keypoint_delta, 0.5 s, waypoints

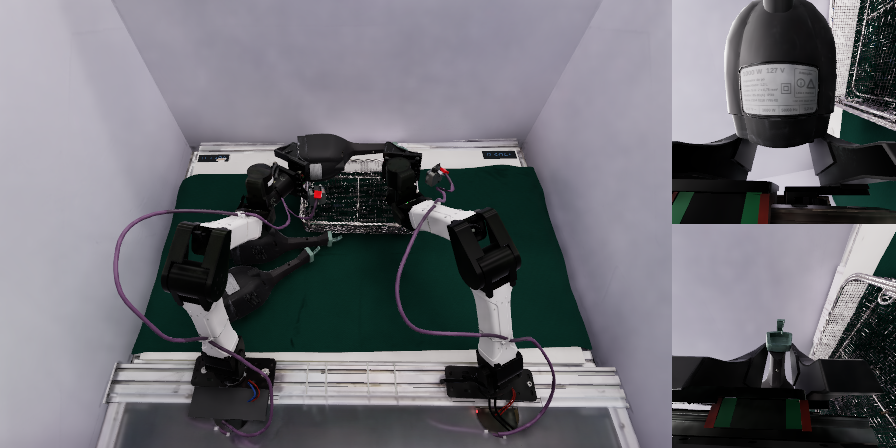R 124 784 743, 19 15 97, 4 99 -16, 35. L -142 766 708, 54 16 83, -5 99 -15, 73. Camera 964, -3 84 54, 100 4 0

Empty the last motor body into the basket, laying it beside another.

R495468510509463486504393510 L500463502511406518511487474
